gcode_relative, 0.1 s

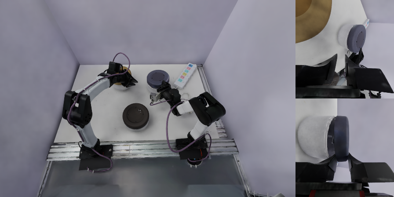R 408 -161 128, 89 41 -17, 15 8 99, 36. L 421 44 150, 47 -61 -64, 20 -63 75, 29. Camera -135 6 857, 51 -5 -86, -8 -100 2

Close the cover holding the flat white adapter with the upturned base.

T1 G91 G1 X-1.7 Y-0.5 Z1.2 A0.0 B-0.2 C0.0 S35.5
T2 G91 G1 X0.0 Y0.0 Z0.0 A0.0 B0.0 C0.0 S29.8
